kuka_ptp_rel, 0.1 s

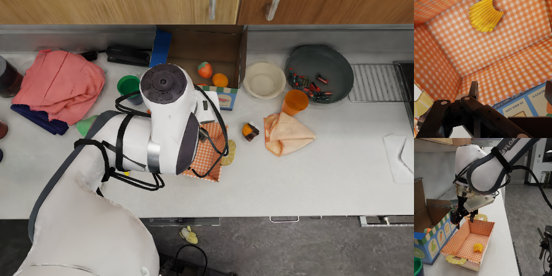R joints 17 18 -6 -116 2 144 32, 631 119 145, 16 2 -99, 37 93 8, 80. Camera 416 -4 795, 29 9 -95, 30 -96 1

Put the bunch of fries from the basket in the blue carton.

PTP_REL {A1 -0.22, A2 -0.02, A3 0.26, A4 0.02, A5 -0.17, A6 -0.06, A7 0.14}
GRIP(79.7)
